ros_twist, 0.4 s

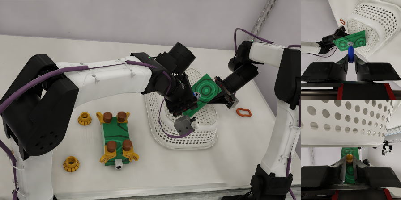R 314 -192 129, -23 70 -68, -95 -32 0, 22. L 272 -102 206, 22 -70 -68, 6 70 -71, 21. Camera -249 190 731, 66 -24 -71, -15 -97 19

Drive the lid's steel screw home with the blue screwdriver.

right_twist: {linear: {x: 0.000, y: 0.001, z: 0.000}, angular: {x: 0.00, y: 0.00, z: 0.00}}
right_gripper: {position: 0.000}
left_twist: {linear: {x: -0.006, y: -0.002, z: 0.000}, angular: {x: 0.00, y: 0.01, z: 0.00}}
left_gripper: {position: 0.000}
